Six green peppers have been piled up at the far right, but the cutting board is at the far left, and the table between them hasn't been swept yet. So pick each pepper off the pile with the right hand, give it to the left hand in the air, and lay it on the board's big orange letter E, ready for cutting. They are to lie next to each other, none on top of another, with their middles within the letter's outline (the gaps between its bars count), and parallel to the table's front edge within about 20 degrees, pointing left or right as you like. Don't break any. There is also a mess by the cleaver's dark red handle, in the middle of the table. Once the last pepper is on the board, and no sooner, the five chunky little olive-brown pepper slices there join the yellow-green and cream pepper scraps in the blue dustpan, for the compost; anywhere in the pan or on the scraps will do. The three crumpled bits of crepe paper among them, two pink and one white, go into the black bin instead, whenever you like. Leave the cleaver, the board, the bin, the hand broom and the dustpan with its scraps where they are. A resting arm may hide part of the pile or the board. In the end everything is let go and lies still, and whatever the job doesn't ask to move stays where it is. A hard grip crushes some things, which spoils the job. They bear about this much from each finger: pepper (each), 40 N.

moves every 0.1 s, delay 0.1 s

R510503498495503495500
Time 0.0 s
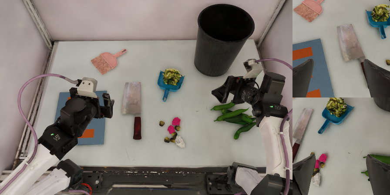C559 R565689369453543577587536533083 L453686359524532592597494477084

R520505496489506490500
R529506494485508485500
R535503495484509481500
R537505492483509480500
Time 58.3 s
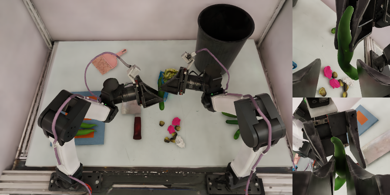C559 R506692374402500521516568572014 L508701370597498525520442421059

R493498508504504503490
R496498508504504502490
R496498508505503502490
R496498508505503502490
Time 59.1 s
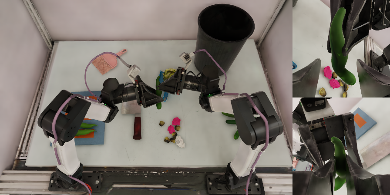C559 R504692376403499524517567572014 L508701370597498525520442421059

R500497501
hold
hold
R500502499
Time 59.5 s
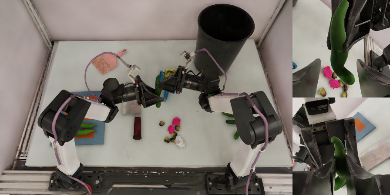C559 R504691377403496525516565574014 L508701370597498525520442421059

R500502499
R500502499
R500502499
R500502499
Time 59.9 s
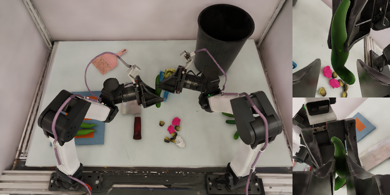C559 R504691377403496525516565574014 L508702370597499525520441422059

R500502499
R500502499
R500502499
R500502499 L500500501500500499493
R500502499 L501500501500500499493
R500502499 L501500501500500499486
R500502499 L501500501500500499486
R500502499 L500499500500500499486
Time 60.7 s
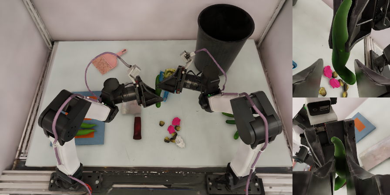C559 R504691377403496525516565574014 L508702370597499525520441422044

R500502499 L500498500501500499486
L500498500501500499486
L500499500500500500486
L500500500500500500486
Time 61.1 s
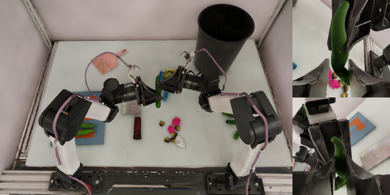C559 R504692377403497525516566574014 L509701370597497525519441421026

L500501500499500501486
L500502500499500501487
L500502500500500501489
L500502500500500501490
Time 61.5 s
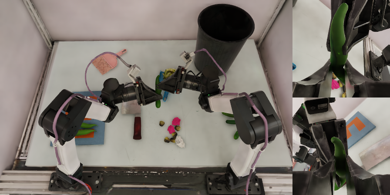C559 R504692377403497524516565574014 L509701370597498525519441422017

L500501500501500501490
L500501499501500501494
L500501499501500501494
R500499500499500500533 L500501499501500501494
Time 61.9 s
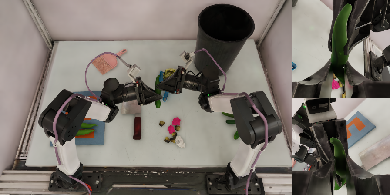C559 R504692377403497524516565574014 L509701371597498526520440422016

R500499499499500500533
R500499500500500500529
L500498499
L500497499
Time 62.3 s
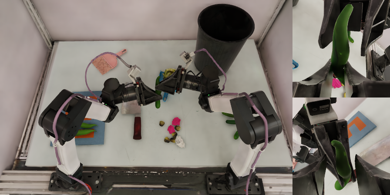C559 R504692377403497524516566573046 L509703371597499526521442421016

L500496499
L500496499
R514501497498503498500 L485497496500502502490
R527502493496505496500 L471498492501503505490
R528501493497505496500 L470499492502503505490
R534498494496509493500 L461502492503505511490
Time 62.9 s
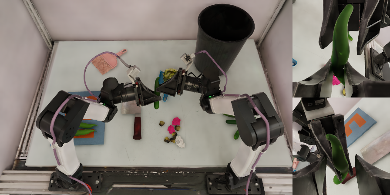C559 R508693375404501527520570569046 L504701369597501524520443420016

R535500494494511490500 L459509491503508516490
R531505493492510490500 L463513489501508516490
R535509492490512488500 L459512489502510518490
R537515494487514487500 L458514488502512520490
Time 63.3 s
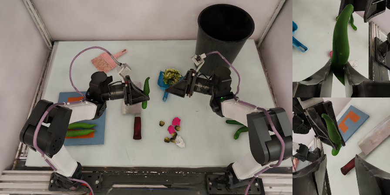C559 R516690372406508534530570565046 L494700368597512521524450417016

R533519494487513488500 L463515488501511518490
R536518492487514487500 L458515486501511518490
R537519490486514486500 L456519480500512519490
R533518491487512488500 L461517481498511516490
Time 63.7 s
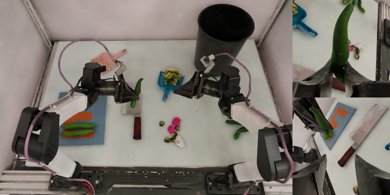C559 R524692371412520543543573553046 L485701369595527516526459413016

R536517490487513487500 L457514481499511517490
R537516489487513487500 L456516478498513518490
R533513491489512488500 L461516480497511516490
R535508491490513488500 L457519482497510518490
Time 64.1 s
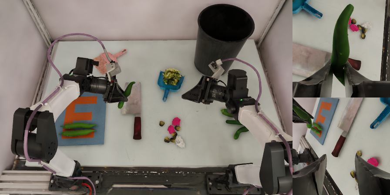C559 R533697367421537549557574537046 L473702368590542510524469408016

R536507491490513487500 L454521479496510519490
R533504494491511488500 L460517483496509516490
R536505493491512487500 L456515485497509517490
R536507491490513487500 L454516484498510519490
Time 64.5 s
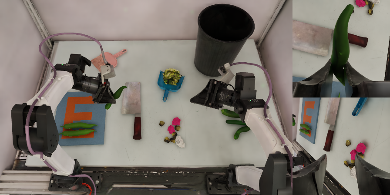C559 R543700364433551553569570520046 L461705366581558505522477405016

R532506491491511488500 L460514486497509516490
R535506490490512488500 L457514487497509517490
R537506489490513487500 L455515487497510518490
R533505491492511488500 L460514487497508516490
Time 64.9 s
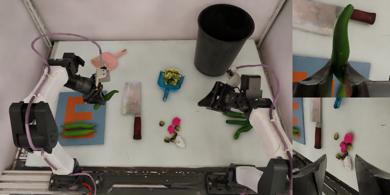C559 R551703361444563554577564506046 L451707366572569502518485403016

R535506489491512487500 L457515487497508517490
R536506489490512486500 L455516486497509518490
R533504491492511488500 L461514488497508515490
R536506490491512487500 L458517489497508517490
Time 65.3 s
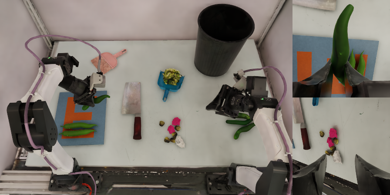C559 R560706357457574552583555490046 L439710365559581500512491401015

R537508488490513487500 L456520489498508518490
R533506491491511488500 L462519489497507516490
R535507490490512487500 L460525488497507517490
R537509490489513486500 L460531487498508518490
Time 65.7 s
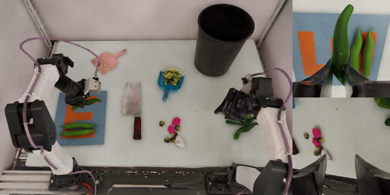C559 R569709353473584548586543474046 L427714365543590500506497400015

R533509491490511488500 L465529488498507515490
R536512491489513487500 L467533490499508517490
R537514490488513487500 L470536494502508519490
R532512492490512488500 L476534493501507516490
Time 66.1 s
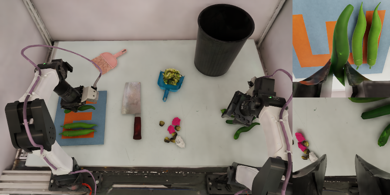C559 R576713350486590542587532462046 L419722363530595498499498400015

R533515492489513488500 L483522494500504511490
R531515493489513488500 L490508499501503506490
R530517492489513489500 L495503498500501503490
R524513494492511492500 L498503493
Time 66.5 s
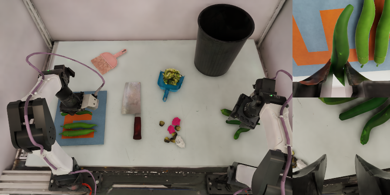C559 R584717348499594534586519452046 L414728363519598499495500400015

R520512495493510493500 L499503490497501500490
R517512496494509493500 L500503489496501500490
R515514496493509494500 L500503490496500500490
R514514497494509494500 L500502492
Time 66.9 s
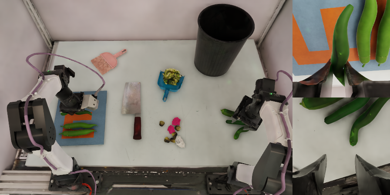C559 R588720347507596527583509444046 L414729363518598500494501400015

R514514497495508494500 L500501494
R513513498496508494500 L500501494
R513513498496507495500 L500500496
R512512499496507495500 L500500497
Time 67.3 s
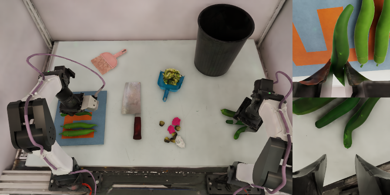C559 R590723346512597523580504440046 L414729362518598498494499400015

R510510499497506496500
R508508498498505497500
R507506498499504497500
R506505498499503498500
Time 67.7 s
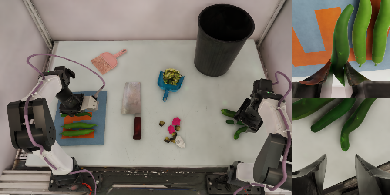C559 R592724346514597521578501438046 L414729362518598497494498400015

R506504499499503498500
R506504499499503498500
R505503499499502498500
R503503499
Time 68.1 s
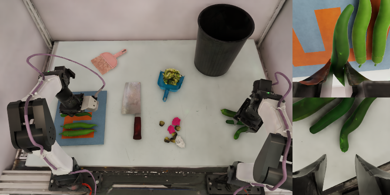C559 R592725346516597520578501437046 L414729362518598497494498400015

R502502499
hold
hold
hold
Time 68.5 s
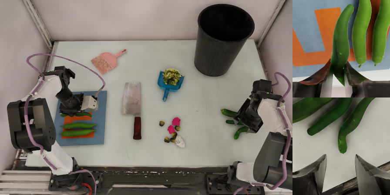C559 R593725346517597520577499437046 L414729362518598497494498400015

hold
R500512499500501501495 L500507501
R501521499500502500495 L500512502
R500523499500502500495 L500514502
R500520502 L500516504
R502515507503501500500 L500516505
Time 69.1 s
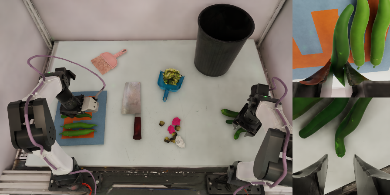C559 R593732344517597517576498436041 L414730361518598497494498400015

R502514507503501499500 L500517505
R501513505 L500517505
R501510505 L499515504
R501508505 L500514504
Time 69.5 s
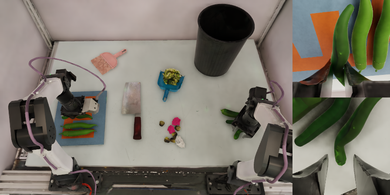C559 R593736344517597517576498435040 L414733361518598497495498400015

R501508505 L500514503
R500509503501501500500 L500514503
R500508502 L500514503
R500505503 L500512503
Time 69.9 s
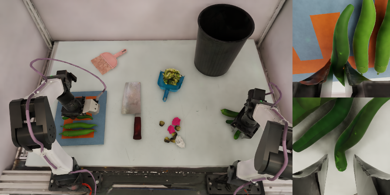C559 R593739345517597517575498434040 L414735361518598498495499400015

R500502503 L500510503
R500500503 L500509502
L500508502
L500508501
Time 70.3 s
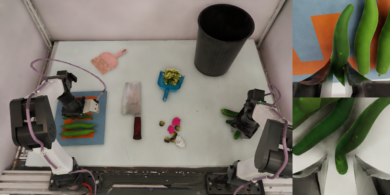C559 R593740345517597518575499434040 L414736362518598498495499400015

L500507501
L500505500
hold
hold
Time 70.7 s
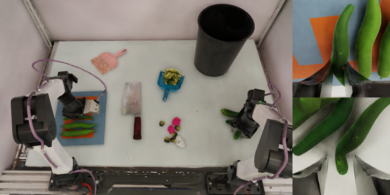C559 R593740346517597518575499434040 L414738362518598497495498400015

hold
hold
R501500500501500500493 L500499500500500500516
R501500500501500500493 L500499500500500500516
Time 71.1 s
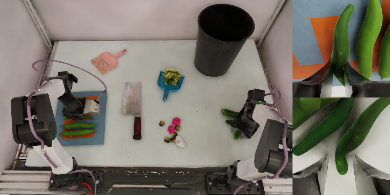C559 R593740346517597518575499434040 L414738362518598497495498400016

R500500500501500500486 L500499500500500500514
R500499500500500500486
R500499500500499500486
R499499500500499500486
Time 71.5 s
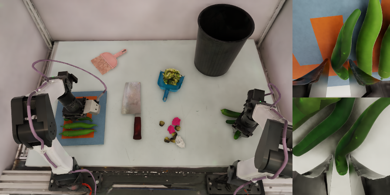C559 R593740346518597518575499434020 L414738362518598497495498400030

R499499500500499500488
R499499500500500500489
R500499500500500500492
R500499500500500500493
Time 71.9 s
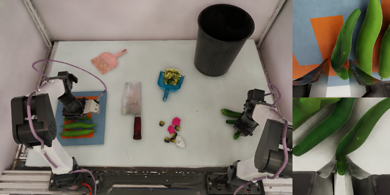C559 R593740346518597518575499434010 L414738362518598497495498400030

R500499500500500500495
R500499500500500500495
R500492500 L500493501
R500485500 L500487501
R500473500 L500476501
R500461502 L500465501
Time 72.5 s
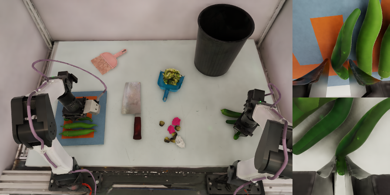C559 R593739345518597518575498434010 L414737362518598497495498400030

R501466504 L500469500
R500477501 L500477497
R499491496 L501487494
R499496495 L501493494
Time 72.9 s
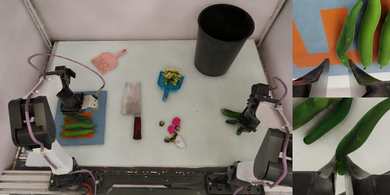C559 R593731346518596519575499434010 L414731363518598498495499400030

R500496499 L501493496
R500496501 L500493497
R501496503 L500493498
R501496504 L500493500
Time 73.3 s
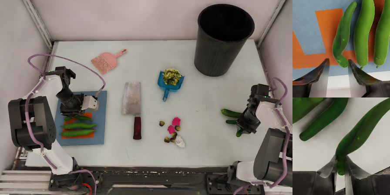C559 R593731345518597517575498434010 L414730362518598497495498400030

R501497503 L500495501
L500498501
hold
hold
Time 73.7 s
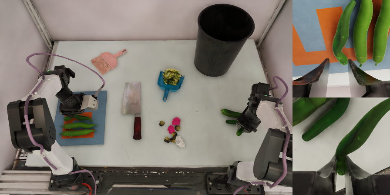C559 R593730346518597518575499434010 L414729362518598498495499400030

hold
R495488502505495505490 L507485502500500500530
R491475503509489509490 L515470503500500500530
R484470506511486511490 L526462504500501500522
R479469507512484512490 L535463502
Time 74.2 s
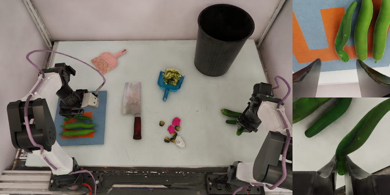C559 R593727346514596522576504436010 L416724364518598499495500400059

R474477506510484512490 L539470497
R476487502506486511490 L529482494496498499500
R475487503507487511490 L530486496496497499500
R473486506509486511490 L533487497496496498500
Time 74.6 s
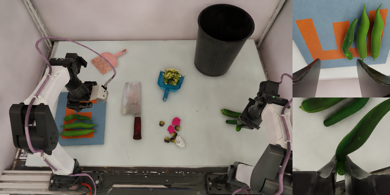C559 R588720347502595532582517446010 L427714365517599499493501400059

R469483509511485512490 L541484501497497498500
R462480512514482513490 L543487502493493492500
R455478513515479515490 L539493501488488486500
R450478514517478517490 L536498499483484482500
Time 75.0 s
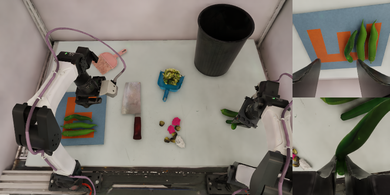C559 R581716349491591539585528455010 L437707367520598501494502400059

R449478516518477518490 L538499498481483479500
R448479518519477518490 L541497497481482477500
R448480518520477518490 L542495498482482476500
R447482517520477519490 L543495498482482476500
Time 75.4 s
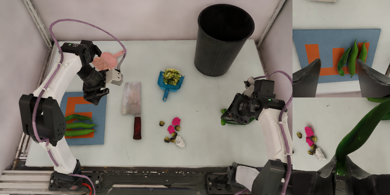C559 R569711352471583547586544475010 L447705368536593493509489401059

R446484516520477519490 L543494500482482475500
R446485515520477520490 L543494501482482475500
R445484515520477520490 L544494503482482474500
R446484515520478520490 L544493505482482474500
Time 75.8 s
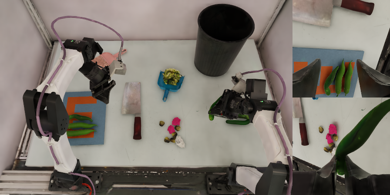C559 R554706356448568551580560502010 L458702368557581487522470407059

R446484515520478520490 L545492508483482474500
R446485514519478521490 L545492511484482474500
R446485513519478521490 L546492512485482473500
R446485513520477521490 L545495511485482473500
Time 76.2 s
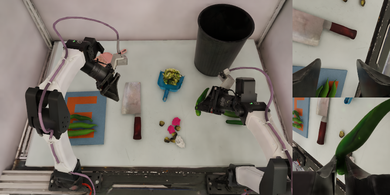C559 R542704359431553550569568522010 L467699369572569488530454416059

R446483512521477521490 L546495510485483473500
R447483511522477521490 L547490512487483473500
R448482509522477520490 L548483513490483472500
R448482507523477520491 L547478515492483471500
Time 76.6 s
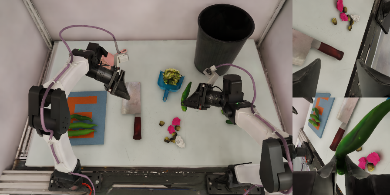C559 R528703364416535542552574542010 L477702370585553493535434433059

R449482505523477520491 L547476516493484471500
R449483504521480518491 L544476518494485472500
R449482503519484515490 L541476518495487474500
R455479503517487512491 L535476515497489477500
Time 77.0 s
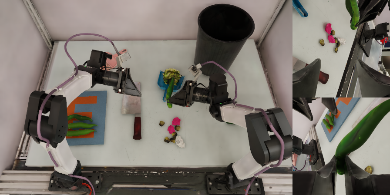C559 R513704367406518530532575558010 L488701372593536504533420449059

R470476503515491509491 L536475514497488476500
R485479502512495507491 L536474513498487475500
R495486500509497505491 L529477513500489480500
R496491498507498504491 L526482514502491484500
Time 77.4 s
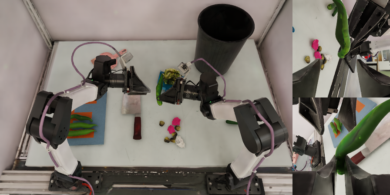C559 R505700368403509524523571566010 L498697374597519514523410462059

R497494498506498503491 L523489514502493488500
R497496497505498502491 L521494511503494491500
R497498497504498501491 L518498508503496494500
R498500496502498501491 L515500507503496495500
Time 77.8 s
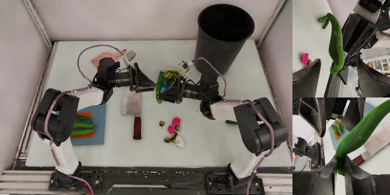C559 R504699369403506524521569569010 L503694377598511519517408464059

R498501496 L513501506503497496500
R499502496 L512501507504497496500
R500502497 L513501506504497496500
R500503497 L513500507505497496500
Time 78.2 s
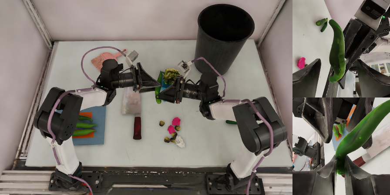C559 R504698368403504523520568571010 L506695378597510521516407467059

R501503498 L510499506505498497500
R501503498 L507498506506499497500
R501502499 L505497505506499497500
L504497505507499497500
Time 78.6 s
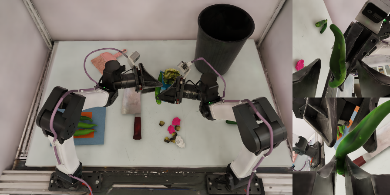C559 R504698368403504522519568571010 L508695378597509522516406468059

L504498505506499498500
L504498505506499498500
L504499504506499498500
L503497503506500498500
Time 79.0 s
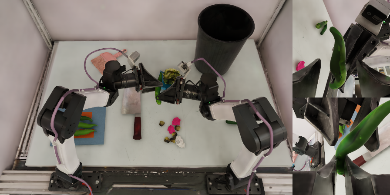C559 R504698368403505522519568571010 L508696379597508523516407468059

L502495502505500498500
L500495501504500499500
L500497500
hold
